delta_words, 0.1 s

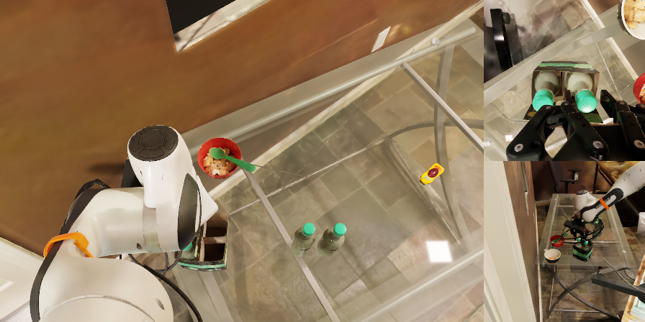R -123 801 268, -1 100 0, 4 0 100, 46. Camera 958, 0 89 45, 100 1 0

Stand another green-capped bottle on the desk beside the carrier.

R right 0 close 4
